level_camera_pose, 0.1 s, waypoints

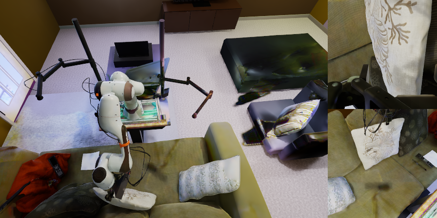R -309 1210 230, 1 100 -1, -26 0 -97, 87. Camera 1648, 0 81 58, 100 0 0
R423803308501600499474500403087

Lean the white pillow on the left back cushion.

R424804300500600500473500404086
